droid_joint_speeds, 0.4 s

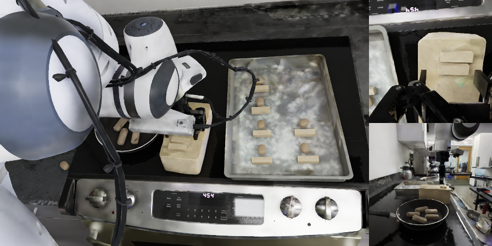R joints 17 13 -15 -139 5 152 0, 493 1 114, 0 -2 -100, 8 100 -2, 69. Camera -4 -208 872, 56 22 -80, 14 -98 -17

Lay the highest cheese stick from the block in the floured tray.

[0.00, 0.00, 0.00, 0.01, 0.00, -0.01, 0.01, 0.22]
